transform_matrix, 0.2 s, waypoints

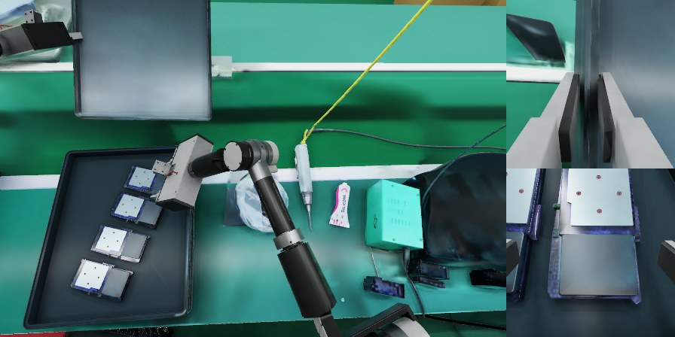R 649 126 136, 16 64 -75, 97 -25 -1, 76. L 967 325 288, 79 -32 -52, -16 -93 34, 9. Camera 403 -68 741, 41 -5 -91, -4 -100 4
right matrix: 0.188 0.969 0.160 0.649 0.724 -0.247 0.643 0.126 0.663 -0.005 -0.749 0.136; gripper: 0.076
left matrix: 0.595 -0.155 0.789 0.967 0.186 -0.928 -0.323 0.325 0.782 0.338 -0.523 0.288; gripper: 0.009

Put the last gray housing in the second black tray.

right matrix: 0.180 0.967 0.178 0.650 0.714 -0.253 0.653 0.121 0.677 0.009 -0.736 0.150; gripper: 0.077
left matrix: 0.595 -0.156 0.788 0.967 0.185 -0.928 -0.323 0.325 0.782 0.338 -0.524 0.287; gripper: 0.000
